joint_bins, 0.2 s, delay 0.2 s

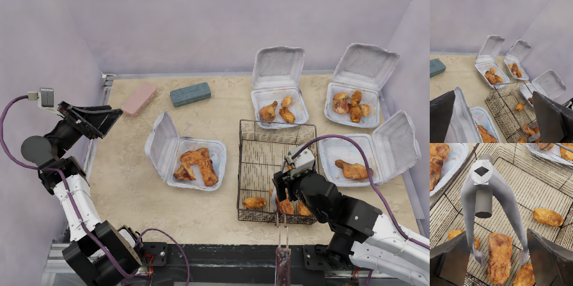R joints 57 36 30 -22 28 12, 193 -144 189, 82 40 -42, 45 -89 3, 63. L joints 39 61 43 46 74 -63, 292 316 377, 80 -59 13, -54 -62 57, 87. Camera -157 3 986, 50 6 -87, 3 -100 -5

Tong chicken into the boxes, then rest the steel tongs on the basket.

128 128 128 128 128 128 174 128 128 128 128 128 128 255
